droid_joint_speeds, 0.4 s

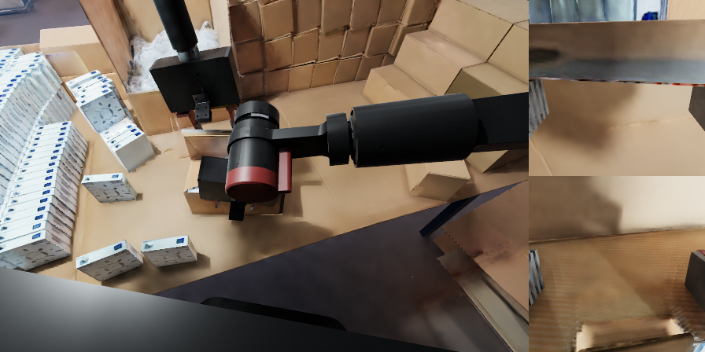R joints 16 121 -13 -68 -81 -65 90, 379 113 70, 18 21 -96, -15 97 18, 70. L joints -55 92 78 -77 -7 -70 -17, 496 171 167, -6 -19 -98, -15 97 -18, 69. Torso joints 430. Base. Head 10 52. Camera 105 9 539, 61 9 -79, 16 -99 1

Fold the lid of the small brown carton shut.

[-0.02, 0.00, 0.00, 0.02, -0.01, 0.00, -0.01, 0.01, -0.02, 0.00, -0.01, -0.05, 0.00, 0.03, 0.00, 0.00, 0.000, 0.000, 0.000, 0.000, 0.00, 0.00]
